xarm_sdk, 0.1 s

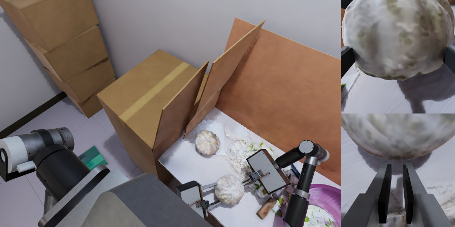R 422 -146 64, -50 25 -83, 52 85 -5, 9. L 304 -68 68, 85 -49 -19, -50 -65 -57, 71. Camera 72 -11 882, 44 36 -83, 64 -77 0
right.set_servo_cartesian([421.7, -145.7, 63.7, -176.7, -33.9, 147.0])
right.set_gripper_position(92)
left.set_servo_cartesian([304.2, -67.6, 68.3, -108.3, -53.2, -105.1])
left.set_gripper_position(734)

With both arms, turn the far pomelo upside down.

right.set_servo_cartesian([416.8, -139.8, 66.8, -176.2, -35.0, 147.6])
right.set_gripper_position(95)
left.set_servo_cartesian([306.0, -65.7, 74.6, -105.2, -44.7, -108.9])
left.set_gripper_position(704)
